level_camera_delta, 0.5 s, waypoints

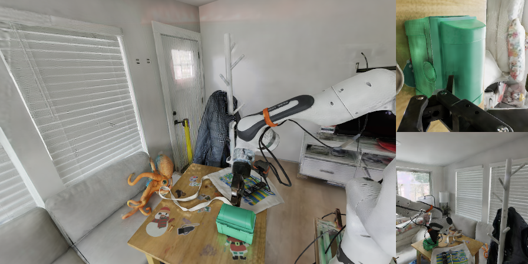R 97 481 456, -34 64 -69, -28 -77 -57, 87. Camera 604, -3 35 93, 100 9 0

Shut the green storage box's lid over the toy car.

R503514499506502497501
